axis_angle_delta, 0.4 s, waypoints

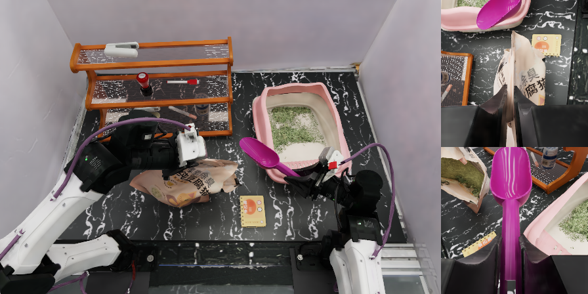R 188 -180 183, 57 82 -8, 82 -57 -7, 21. L 172 76 296, 26 -81 -53, -96 -16 -24, 6. Camera -166 10 934, 51 1 -86, 0 -100 -1

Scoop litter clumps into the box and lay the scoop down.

right position: -4.1 -1.9 0.5; rotation: -0.70 0.70 0.08 14.1; gripper: 0.0
left position: -0.3 -0.1 -0.8; rotation: 0.13 0.99 -0.02 2.5; gripper: 0.0
